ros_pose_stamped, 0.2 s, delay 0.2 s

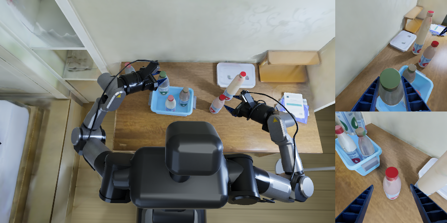R 372 -288 238, 55 56 -62, 71 -70 0, 70. L 459 70 355, 50 -71 -50, -82 -57 0, 38. Camera -12 35 1261, 30 1 -95, 1 -100 0
right_pose: {position: {x: 0.3720, y: -0.2883, z: 0.2383}, orientation: {x: -0.830, y: -0.347, z: -0.402, w: 0.169}}
right_gripper: {position: 0.0700}
left_pose: {position: {x: 0.4587, y: 0.0703, z: 0.3553}, orientation: {x: 0.766, y: -0.402, z: 0.445, w: 0.231}}
left_gripper: {position: 0.0381}

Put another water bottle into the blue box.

right_pose: {position: {x: 0.3806, y: -0.2787, z: 0.2273}, orientation: {x: -0.831, y: -0.347, z: -0.401, w: 0.169}}
right_gripper: {position: 0.0694}
left_pose: {position: {x: 0.4573, y: 0.0671, z: 0.3402}, orientation: {x: 0.770, y: -0.401, z: 0.439, w: 0.232}}
left_gripper: {position: 0.0000}
